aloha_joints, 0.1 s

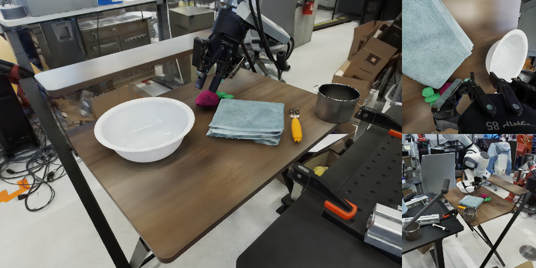R joints 21 41 -23 -106 64 131 -39, 631 86 103, 6 48 -88, 11 87 48, 40. Camera 206 452 368, 63 -51 -58, -65 -76 -3
[0.370, 0.716, -0.405, -1.848, 1.122, 2.280, -0.682, 0.46]

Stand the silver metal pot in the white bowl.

[0.433, 0.589, -0.487, -2.054, 1.015, 2.378, -0.725, 0.46]
